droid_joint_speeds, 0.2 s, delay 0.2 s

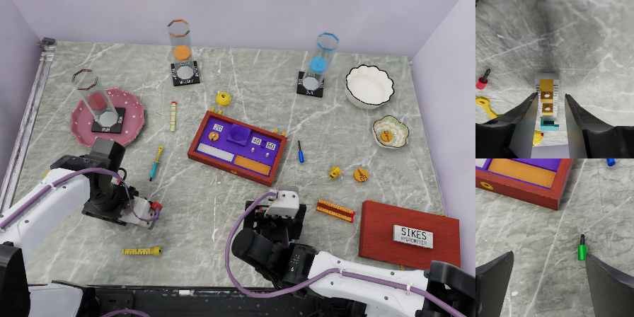R joints 67 82 32 -4 56 49, 225 -99 60, 89 -3 -46, -4 -100 0, 75. L joints -10 86 46 -51 0 94, 232 298 29, 0 1 -100, -97 25 1, 29. Camera 11 12 851, 40 -4 -92, 1 -100 5

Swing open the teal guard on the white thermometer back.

[0.00, 0.00, 0.00, 0.00, 0.00, 0.00, 0.15, -0.01, 0.01, 0.01, 0.00, 0.00, -0.01, 0.68]
